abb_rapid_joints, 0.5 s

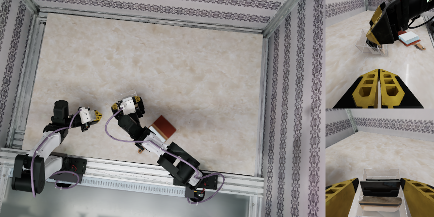R joints 57 105 48 27 28 17, 311 49 92, 80 40 -45, 44 -90 -3, 84. L joints 1 72 17 4 54 44, 233 164 73, 35 -81 -47, -92 -40 1, 0. Camera 55 -150 1451, 18 2 -98, 11 -99 0
T_ROB_R: MoveAbsJ [57.0,105.2,48.3,26.8,27.5,17.3], vmax, fine, tool0;
T_ROB_R: g_MoveTo 84.3;
T_ROB_L: MoveAbsJ [0.8,72.1,17.3,4.1,53.9,43.9], vmax, fine, tool0;
T_ROB_L: g_MoveTo 0.0;

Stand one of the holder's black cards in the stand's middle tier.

T_ROB_R: MoveAbsJ [57.3,107.2,47.1,29.5,27.9,17.4], vmax, fine, tool0;
T_ROB_R: g_MoveTo 82.1;
